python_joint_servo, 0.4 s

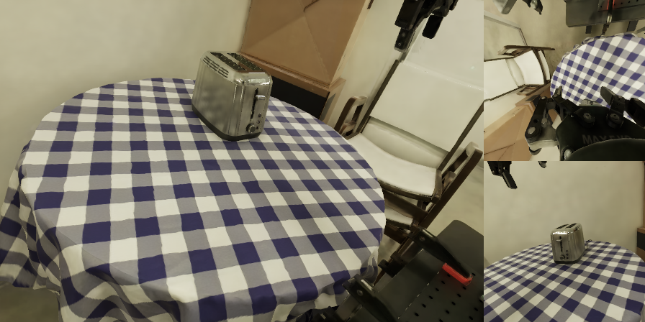R joints -12 -20 -5 -145 -24 128 -2, 408 -185 369, 1 -29 -96, 0 96 -29, 88. Camera 177 417 426, 57 -60 -56, -60 -77 22
arm.servo_j([-0.203, -0.351, -0.096, -2.522, -0.420, 2.237, -0.034])
arm.gripper.move(0.088)

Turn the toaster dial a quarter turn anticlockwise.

arm.servo_j([-0.330, -0.129, 0.015, -2.419, -0.755, 2.372, 0.274])
